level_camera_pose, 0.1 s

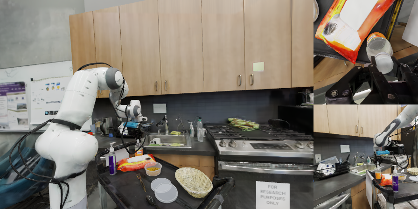R -169 342 1063, 3 100 4, -81 0 58, 35. Camera 495, 0 4 100, 100 5 0
R458586516503600504419500558035

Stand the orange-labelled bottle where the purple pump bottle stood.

R458589516505600505419501559000
